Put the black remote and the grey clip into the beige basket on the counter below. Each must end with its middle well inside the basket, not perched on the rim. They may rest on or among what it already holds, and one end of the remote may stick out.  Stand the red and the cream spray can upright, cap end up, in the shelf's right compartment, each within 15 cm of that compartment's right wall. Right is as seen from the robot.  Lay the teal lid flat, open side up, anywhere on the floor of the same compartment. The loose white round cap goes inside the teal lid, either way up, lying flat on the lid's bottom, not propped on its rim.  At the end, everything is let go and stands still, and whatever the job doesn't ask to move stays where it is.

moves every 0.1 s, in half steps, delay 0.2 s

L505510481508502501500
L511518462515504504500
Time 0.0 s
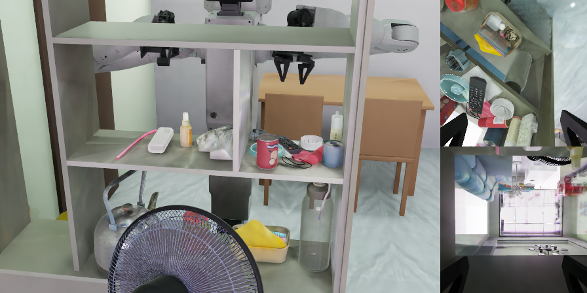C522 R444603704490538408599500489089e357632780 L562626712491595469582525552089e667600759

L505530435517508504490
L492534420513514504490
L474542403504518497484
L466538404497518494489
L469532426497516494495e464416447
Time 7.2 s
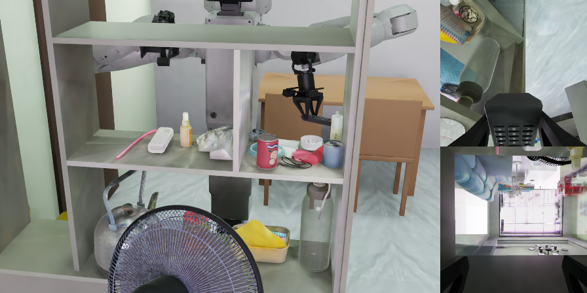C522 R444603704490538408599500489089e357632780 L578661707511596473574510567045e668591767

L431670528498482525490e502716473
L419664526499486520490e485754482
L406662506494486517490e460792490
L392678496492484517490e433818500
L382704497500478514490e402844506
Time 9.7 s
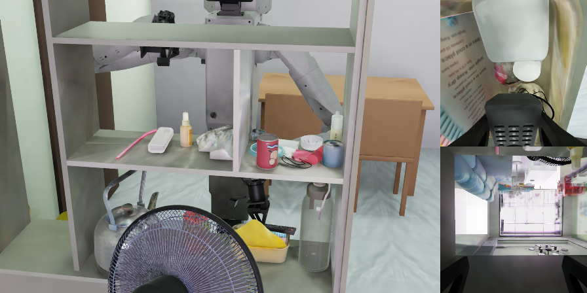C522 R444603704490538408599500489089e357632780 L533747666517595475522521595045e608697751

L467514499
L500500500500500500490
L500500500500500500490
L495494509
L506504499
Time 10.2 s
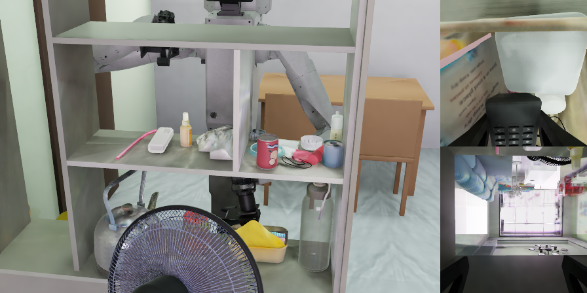C522 R444603704490538408599500489089e357632780 L527749664516596476520521596046e599700748

L506502499
hold
hold
hold
hold
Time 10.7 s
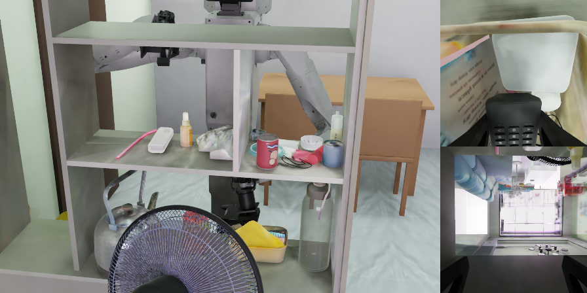C522 R444603704490538408599500489089e357632780 L528749664518596476519520596046e599700749

hold
L496498501
L492496503
L482498505
L475500506e471514508
L474504502e466516513
L470508502
L481512505
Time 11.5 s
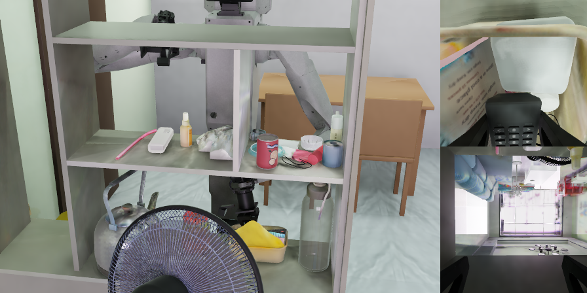C522 R444603704490538408599500489089e357632780 L526749663519595476519521596046e597701749

L494510501
L500506500e488508512
Le490508512
L498504502
L493504505
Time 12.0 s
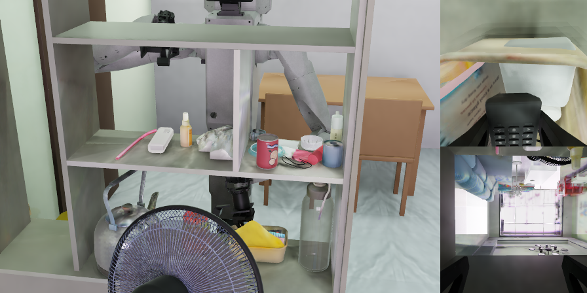C522 R444603704490538408599500489089e357632780 L525750663518595475519521596045e593703750

L495504505
L498502502
L498502502
hold
L500502502500500500514
L500502500500500500510
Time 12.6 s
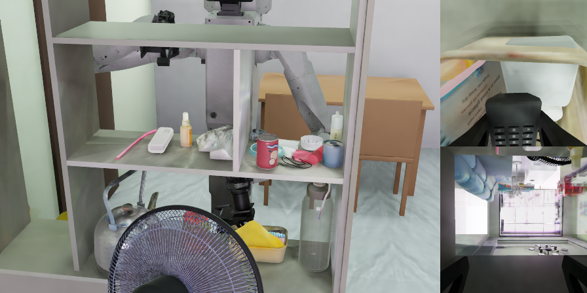C522 R444603704490538408599500489089e357632780 L524750663518595475519521596045e593703751

L500502502500500500507
hold
hold
hold
L505480503500502500500
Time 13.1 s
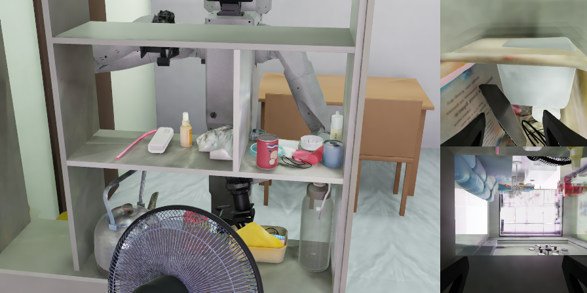C522 R444603704490538408599500489089e357632780 L524751664518595476519521596055e593703751

L509464507498504500500
L530458514492512503500
L559466520488520504500
L598486534486528504500e616478572
L620500543486534504500e639462591
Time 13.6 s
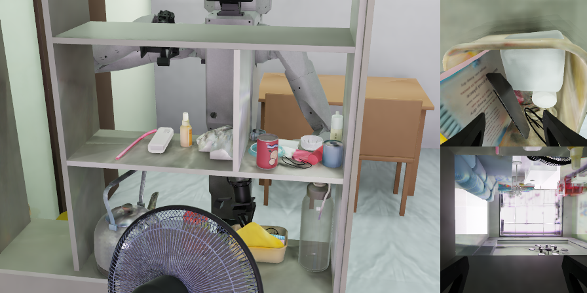C522 R444603704490538408599500489089e357632780 L527742666512594469527527592055e601701755

L618504547488534502500e638448587
L595500543492528499500e615448566
L590492535490526499500e610440559
L573492530492522499500
L573480528493518497500
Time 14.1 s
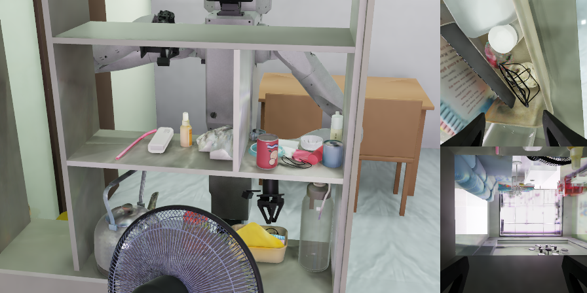C522 R444603704490538408599500489089e357632780 L548742674500591458548537580055e627692770

L556474524496516499500
L556466524493518497500
L552470525495516497500
L558454526495516495492
L544458524497512494492
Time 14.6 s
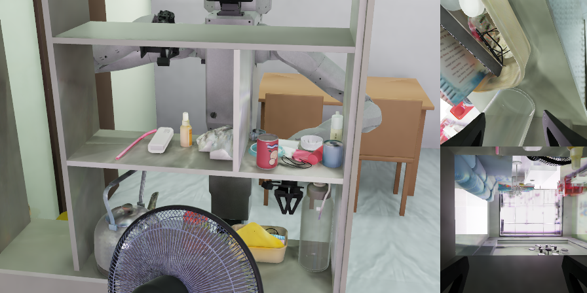C522 R444603704490538408599500489089e357632780 L563734678493588452559542569055e645677777

L542450524497514494500
L535452521499512494500
L535440521499512492496
L527446520499510492500
L527444518499510492500
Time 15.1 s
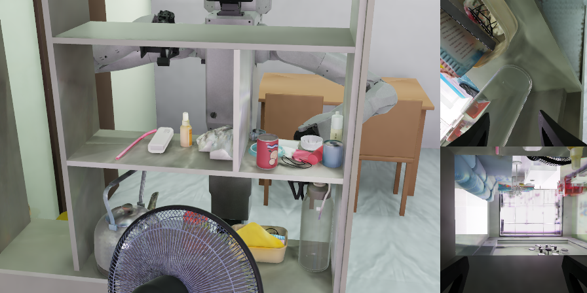C522 R444603704490538408599500489089e357632780 L572722683492587452567541562045e658657778

L525444519499510492500
L523446519499510492500
L517456518501508492500
L510468515501506494500
L506478511501506496500
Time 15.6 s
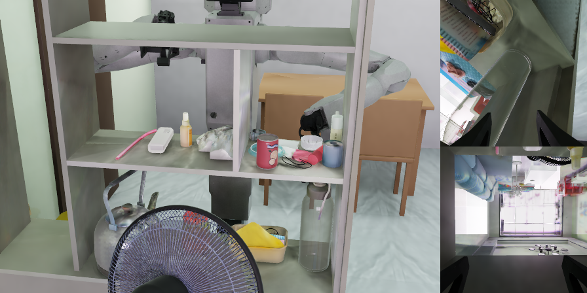C522 R444603704490538408599500489089e357632780 L577708686493587451574538556043e667635774

L507484509
L508484511501504496500e500388445
L509480505499504494500e497404454
L508462497497504494494e492402459
L504454487493504495494
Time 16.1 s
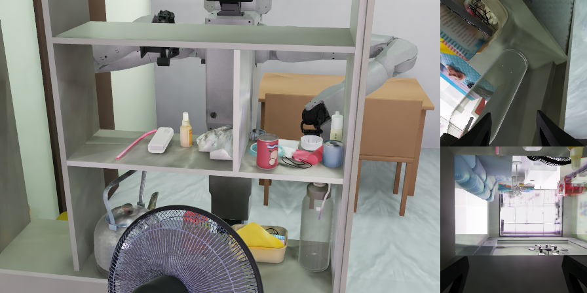C522 R444603704490538408599500489089e357632780 L579706690493588454576535555043e668613765

L508448499497506492500
L505424507499512490495
L503398508496516488495e473346496
L490362489491524483491e466342505
L480344487493528479494e462352518
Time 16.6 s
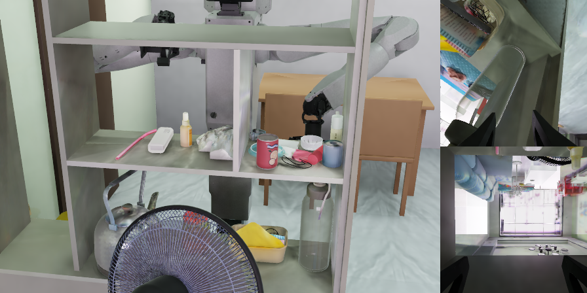C522 R444603704490538408599500489089e357632780 L579693691494588453581532550032e665590759

L463354471493528477493e466396501
L448368451493528479495e468432476
L439410432495524482500
L450458433503518481500
L448474423505516479500e422436396
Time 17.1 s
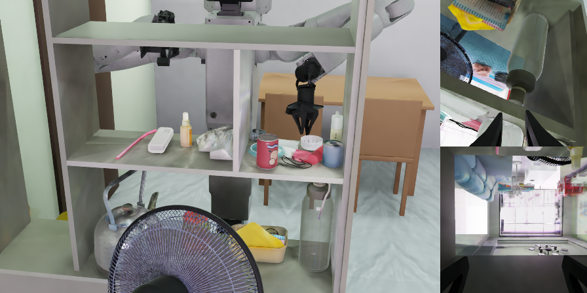C522 R444603704490538408599500489089e357632780 L569660681496585447593522528022e657567755

L451474430502514484500e427438414
L445472417501516480500e411432406
L448484421503514481500e412444412
L457496427504512483500e420458421
L472508446502508488500
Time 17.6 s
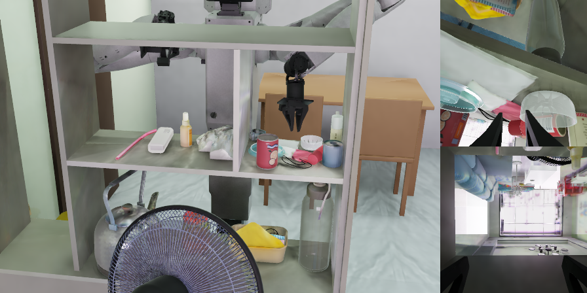C522 R444603704490538408599500489089e357632780 L558654665500586449598511518022e645558740

L480510462501506490500
L484510474501504494500
L485508478
L492502485
L497500494
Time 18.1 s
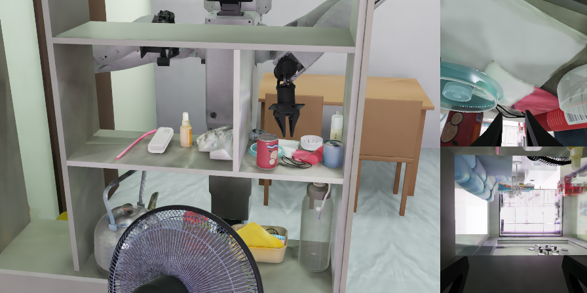C522 R444603704490538408599500489089e357632780 L553655655504586449599503514022e633552728

hold
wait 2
L488512486501504496500
L477524469501506494500
L481536468501504494500
L491538481501502496500
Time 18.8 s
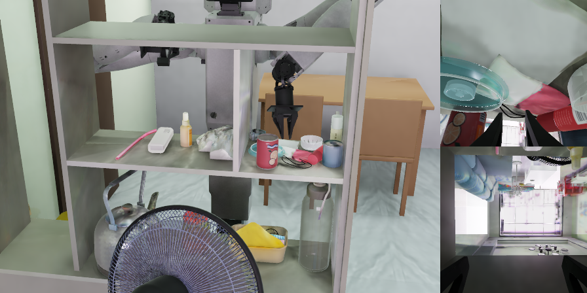C522 R444603704490538408599500489089e357632780 L550657651504586450599502512022e629553725

L496530488
L499526492
L501514494500502498478
L502506498500502498478
L500502500500500498491
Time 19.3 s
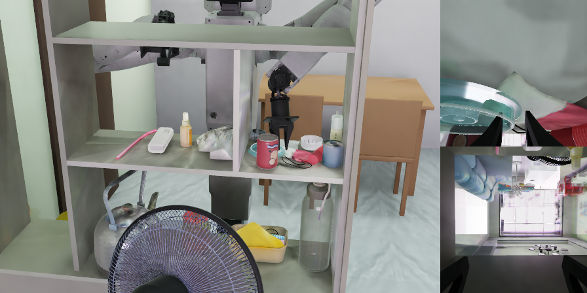C522 R444603704490538408599500489089e357632780 L549663648505587450599500511010e624554719

L502502500500500500491
L502502500500500500491
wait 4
L503488510
L507472517500502500491
R511500490505494503500e494472499 L521460531500506498491
R524502482509488505500e497470482 L530450540500510498491
R539496474512480510500e507476454 L538456555498518498491
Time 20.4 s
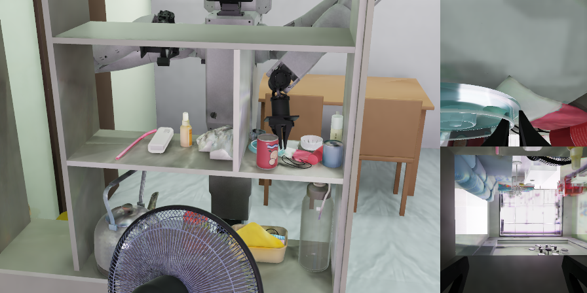C522 R445604704491540409599500490089e358631778 L551662652506587452600498508009e627553722

R525488480505486507500 L526470543498516500491
R539492476509482507500 L527480549500518500491
R530500483507488505500e504476471 L520482538498516500491
R555504486511478508478e511470452 L511480563500520498491
R534496497505484509478e501464478 L493474550498518500491
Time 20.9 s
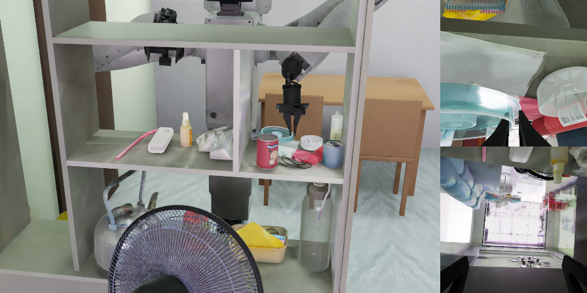C522 R454606698500549413600507504089e360628770 L561657664502588452600495494009e639553737

R557500492510474513491 L488472558498522500491
R544502494507482509500 L493478548498518500491e535518543
R573516499514476510474e528474431 L470472573500526500491e531512544
R598534508521468517473e540460411 L441456594500536502491
R623540512527458520468e558454386 L414448587498542500491
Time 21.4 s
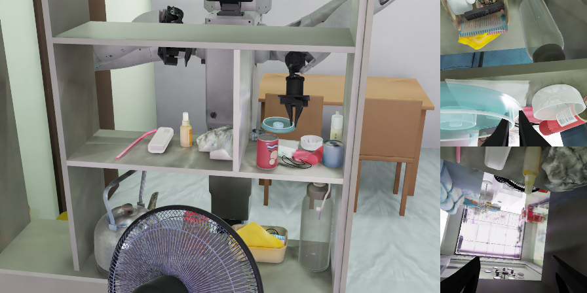C522 R464609698509557418597514521054e364623758 L559653679494589454597495476009e646553747

R639540512527454520483e574454370 L398446565496544501491
R625540512525458517493e565458393 L390458532496542499491
R601534511518466512500e553462421 L386472519497540496491
R562524507511478504500 L391478518497536496491e424454438
R531520502507488503500 L412480517497528496491e434466451
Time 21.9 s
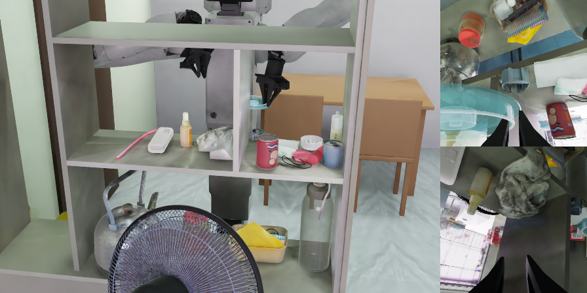C522 R490621700523575438583518552021e373617742 L531640694475587457581494441009e640546746

R518526499506492501500e502482498 L432486522498520500491
R518528499504494499500e496476503 L446488520498514500491
R506506497 L470492513498508500491
R497492494 L488494502
L498496498
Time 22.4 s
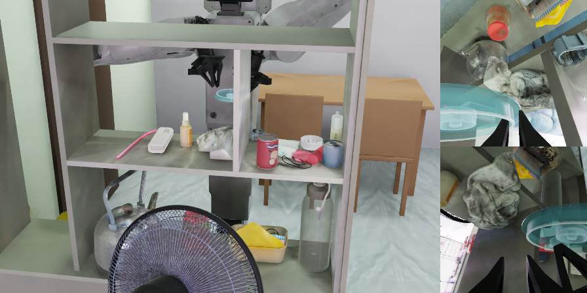C522 R495626701527577442579517559021e377614737 L515637699469587461569492428009e628539737

L500496498
L498496498
L498496498
L498496498
hold
R510518501505498503500
R520540501509496505500
R522546501507496503500
R516540500e505496495
R508536499e496486503
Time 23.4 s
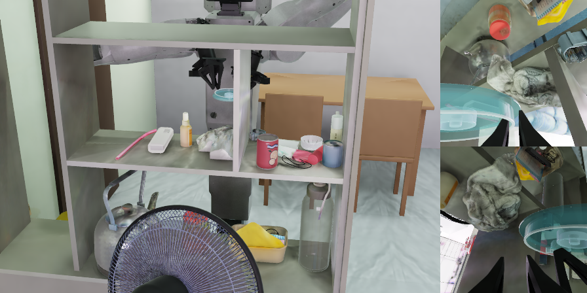C522 R497631701526579444578517560021e377613736 L515637699469587461569492428009e626538737

R501518496
R499502496498500500479
R500506502502498500479
R500506500502500502493
R500504502502500502494
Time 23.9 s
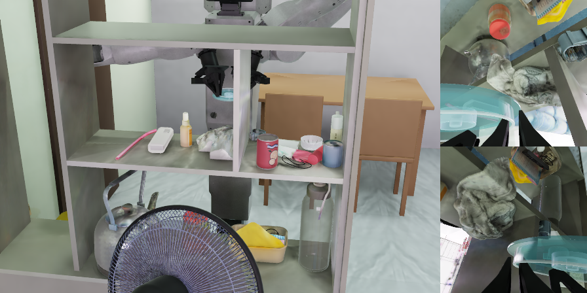C522 R498635700526579445578517561006e378614735 L515637699469586460569492428009e626538737

R500504502502500500494
R498506502502500500494
R500504502
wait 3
L500502500500500500514
L500500500500500500507
L500500500500500500505
R500496498
R500494498
R500496498
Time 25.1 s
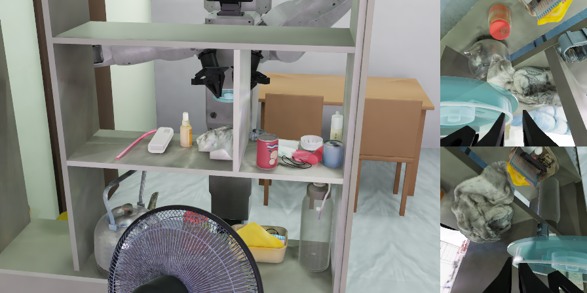C522 R498637701526580446578515561006e378614735 L515637699469586461569492428017e627538738

L504482501502498500500
L508462503
L514448498500488502500
Re496474503 L521448491499478504500
R478502499e476474528 L532468485501470504500
R451500497498504500494 L539484478503464504500
R419506488498514502494 L554502470505456505500
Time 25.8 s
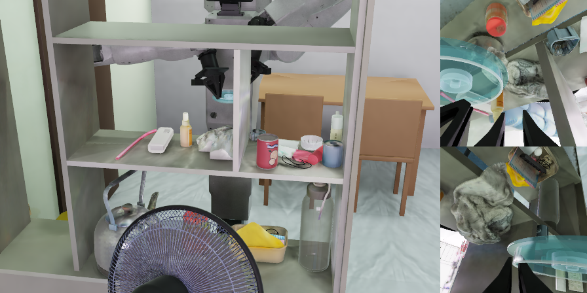C522 R498637701527581447577515562006e375613739 L519627698473586457578494438017e630536745

R409514485500518500494 L565512462505450505500
R392518478500524500494 L583526458505448505500
R375522472500528500494e440502614 L588532453505450505500e543542504
R368522467500532500494e444498617 L594540452507448507500e548552499
R359522464500536500494e454500616 L594542452507448509500
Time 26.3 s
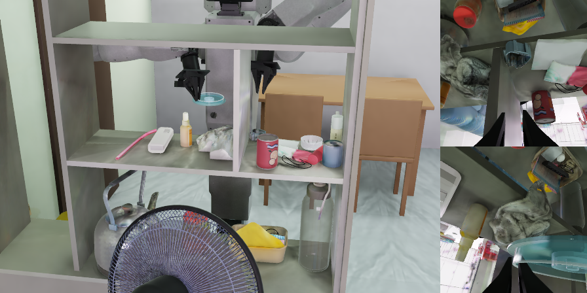C522 R475639696517579442586517548006e363613758 L538631688491587452597498478017e635538749

R353518461498540500494e462504611 L596546452507446507505
R355522465500540500494 L590544452507448507505
R364528469500540498494 L586538453507452507500
R372528470500542498494 L588538453507452505500
R377526472500546498494 L575534459505462505500
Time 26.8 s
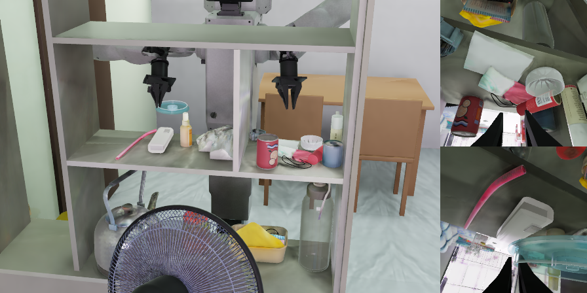C522 R441643687497578438597518518006e355614780 L562641675507589456597504524020e644548749

R379526471500550500494 L564534466505470503500e523540493
R397526473500548500494 L547532477505478503500e519536491
R416526476500544500494 L534534483505484503500
R441526480500536498494 L525530488502488502500
R457528480500528498494 L517526491502492502500
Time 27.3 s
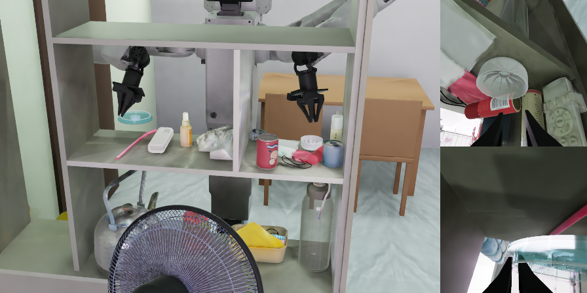C522 R412647679471577443595519477006e353615788 L577648667515591462587506548020e648555748

R471530484502520500494 L508516497
R476530485502516500494 L504508499
R484528488500512500494 L500504500
R488526490500510500494 L500504502
R497518494 L502504502
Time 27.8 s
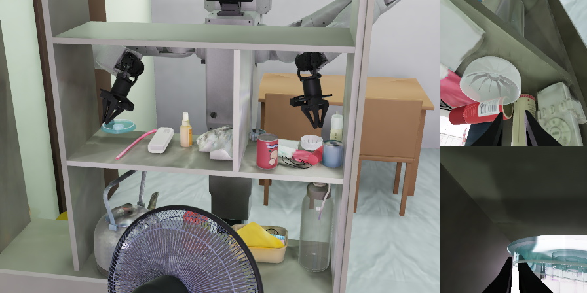C522 R403653676461577449589518458006e354616786 L579651665516592463586506551020e648556747

R502510498
R504504499
R504504499
R504504499
R502504500
R502504500
hold
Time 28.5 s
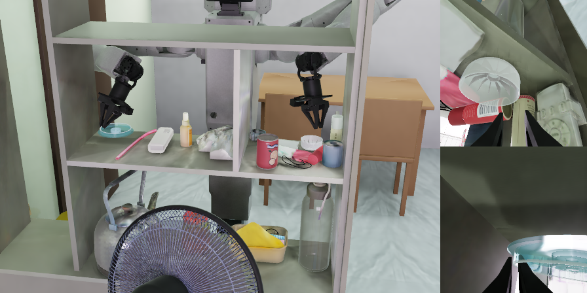C522 R402655675460577451588518456006e354617785 L579651666516592463586506551020e648557746

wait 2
R495512497500502500494 L505520495500498500500
R491522493500504500494 L511540492500494500500
R493528493 L513546494
R497526494502504500494 L510542497
R499520496 L505528495
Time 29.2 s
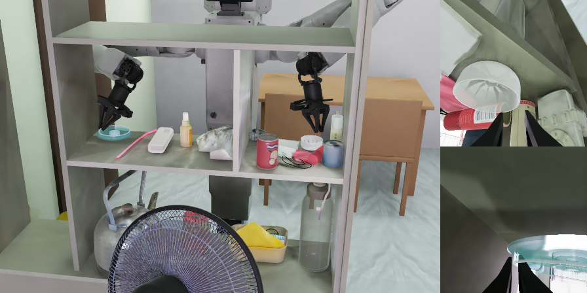C522 R401658674458577451587519455006e354618784 L580657665516592464584506554020e648558745

R499516494 L503524495
R498510498 L503512495500498500479
R498504500 L502504498500500500479
L502500498500500500493
L500498498500500500495
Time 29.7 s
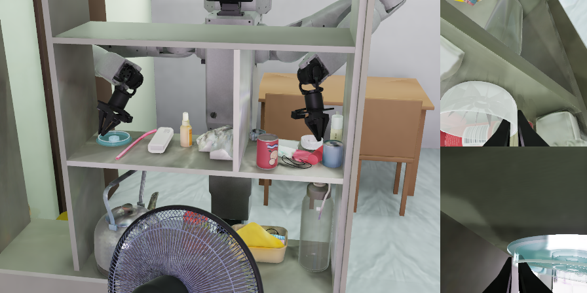C522 R401661673458577452587519454006e355619783 L581662664516592464584506554006e648560742

L500498498500500500495
L500498498500500500495
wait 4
R500500500500500500514 L495484505
R500502500500500500510 L492468511500504500495
R503486504500498500508 L475458524500514500495
R503472506 L460450530498522500495
R508458513498496498500 L441460541498534498495
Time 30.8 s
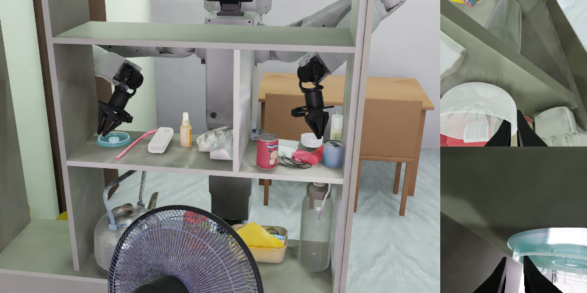C522 R401661673458577452587519454016e354618784 L579658666515592464586506551006e648559744

R513444518498494498500 L428470547500542498495
R526440539498482498500 L417478555500550498495
R540442551495474497500 L415478557500552498495
R555454569497464492500 L414480561499554496495
R562462576497456492500 L413478557499554496495e484486488
